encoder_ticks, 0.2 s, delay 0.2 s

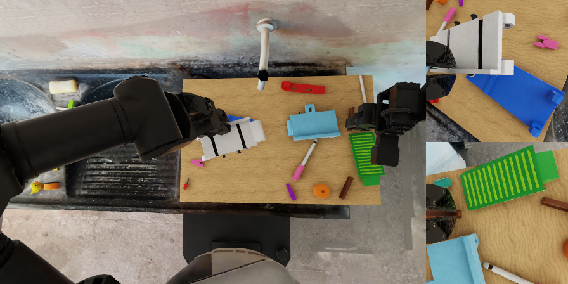R joints 110 -118 -108 -80 22 -64 79, 424 -362 75, 0 -2 -100, 14 99 -2, 7. L joints 47 154 47 -109 -71 -38 11, 418 19 173, 7 -37 -93, 96 29 -4, 6. Camera 281 -5 890, 12 9 -99, 1 -100 -9
3295,705,822,1134,2295,1317,2944,7,2581,3801,2587,810,1243,1620,2178,6

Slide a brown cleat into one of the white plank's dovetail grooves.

3236,726,835,1111,2185,1315,3041,0,2581,3801,2587,810,1243,1620,2178,0
